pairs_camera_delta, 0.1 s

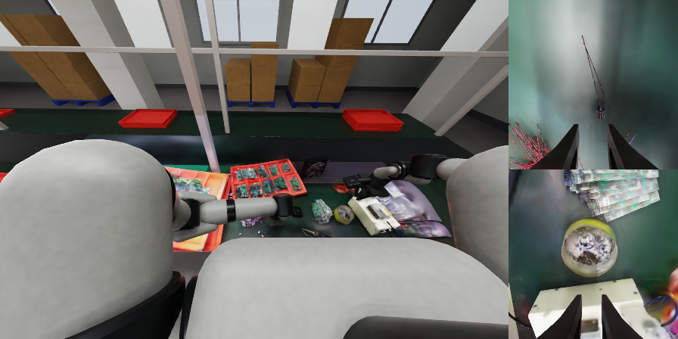R 428 113 587, -11 69 71, -3 -72 69, 13. L 91 244 650, 2 70 72, 6 72 -70, 20. Base. Camera 669, 1 -70 -72

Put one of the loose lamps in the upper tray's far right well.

R: position x=+0 y=+0 z=+0 rotation rx=+0.0 ry=+0.1 rz=+0.0 grip=+1 | L: position x=+1 y=+1 z=+1 rotation rx=+0.2 ry=+0.0 rz=+0.0 grip=+1 | base forward=+0 left=+0 turn_left=+0.0
